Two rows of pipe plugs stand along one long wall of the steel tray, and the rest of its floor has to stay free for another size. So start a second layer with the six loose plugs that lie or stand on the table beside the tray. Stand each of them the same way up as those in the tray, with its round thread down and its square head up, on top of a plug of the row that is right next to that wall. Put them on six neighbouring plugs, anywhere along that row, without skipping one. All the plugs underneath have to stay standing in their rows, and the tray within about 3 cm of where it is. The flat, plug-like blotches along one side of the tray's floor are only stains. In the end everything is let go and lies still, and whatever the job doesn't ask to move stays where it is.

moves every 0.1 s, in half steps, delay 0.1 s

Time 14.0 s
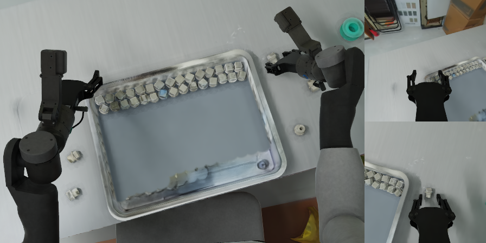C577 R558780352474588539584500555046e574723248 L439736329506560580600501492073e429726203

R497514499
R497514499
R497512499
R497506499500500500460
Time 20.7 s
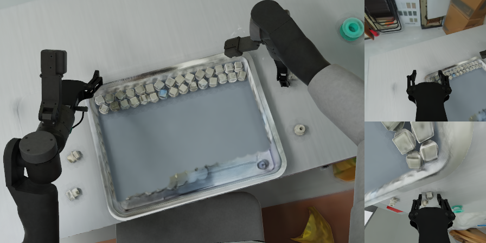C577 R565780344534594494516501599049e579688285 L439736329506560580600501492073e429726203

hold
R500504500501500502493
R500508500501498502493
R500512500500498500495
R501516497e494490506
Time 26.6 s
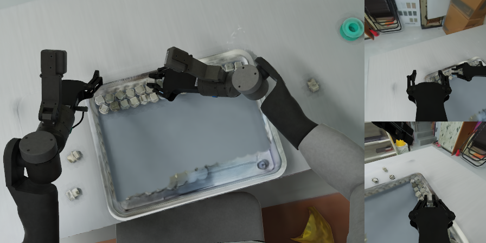C577 R475766333414548518520500598016e583712264 L439736329506560580600501492072e429726203

R496510495
R499510496
R499506496
R501504496
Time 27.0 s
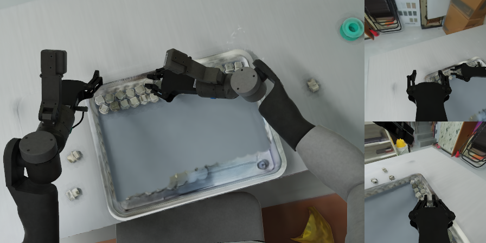C577 R475766333414547518520500598016e582712264 L439736329506560580600501492072e429726203

R501504496
R501504496
R501504496
R501502497
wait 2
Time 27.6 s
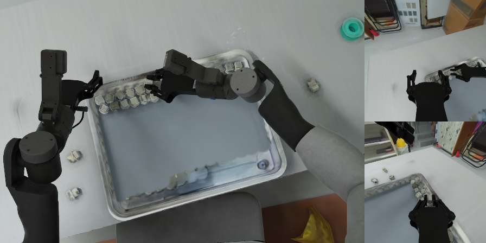C577 R475767333414547518520500598016e582712263 L439736329506560580600501492072e429726203

hold
R500508500
R500512500
R500514500
R497512499
R497512499
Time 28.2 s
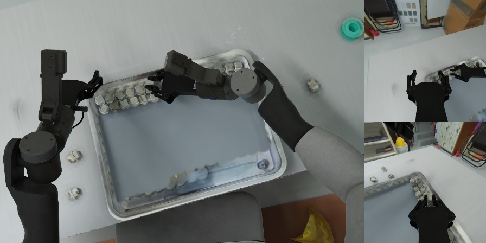C577 R475769333414547518520500598016e581712263 L439736329506560580600501492072e429726203

R497512499
R497506499
hold
hold
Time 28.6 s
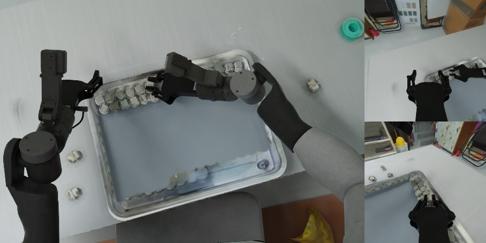C577 R475771333414548518520500598016e581713263 L439736329506560580600501492072e429726203

hold
R497500499498500501514
R500500500498500501512
R501500502500500500510
hold
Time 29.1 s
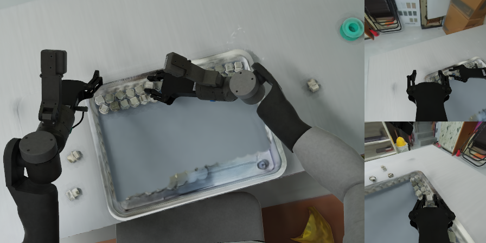C577 R475771333414548517520501598026e580713264 L439736329506560580600501492072e429726203

hold
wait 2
R515486501500492494500
R528474501498484488500
R546472503500476483524
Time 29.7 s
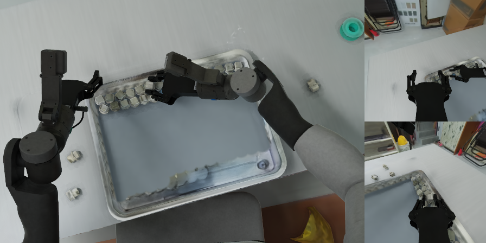C577 R477769332415551512515501599026e582710266 L439736329506560580600501492072e429726203

R553478500499470479524
R559486504500470477516
R560488508502470476500
R559492504504470475500
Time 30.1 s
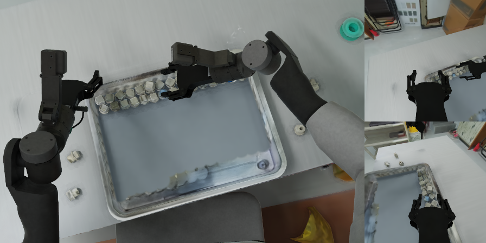C577 R488765331423563493492501600050e584702274 L439736329506560580600501492072e429726203

R559494504505470477500
R559494504505470477500
R559496504506470476500
R554494504509468478500
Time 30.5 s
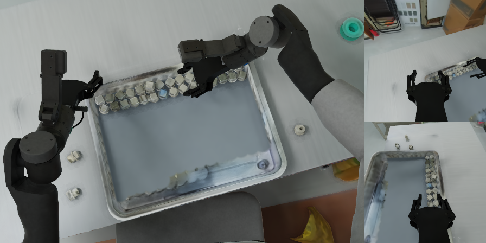C577 R499764332437575480470500596050e583694280 L439736329506560580600501492072e429726203

R556496501509468478500
R556496501509470478500
R556496501510470480500
R556496501512468481500e504452522
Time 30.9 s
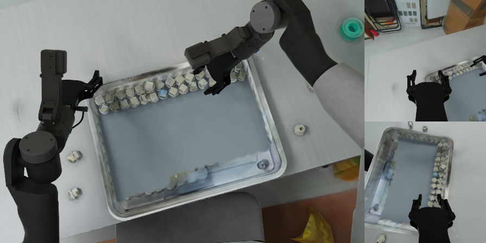C577 R511763332455585473450500586050e582687284 L439736329506560580600501492072e429726203

R556498501512468481500e509448520
R565500502515470478500
R562500501516470479500
R559498498515468484500
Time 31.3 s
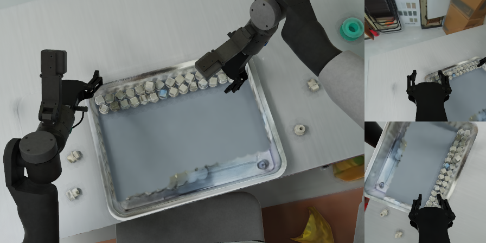C577 R522763332473593475432500573050e584679287 L439736329506560580600501492072e429726203

R557500499515468484500
R557500499515468484500e527452503
R557500499518468485500e529446503
R564498501521468486500
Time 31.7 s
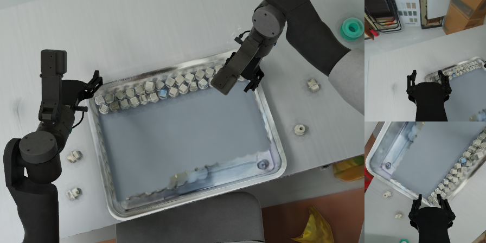C577 R533763333488598482417500555050e589673287 L439736329506560580600501492072e429726203

R561500497519468487500
R554500498519468489500
R554500498520470491500e541462485
R556500497519470493500e544460480
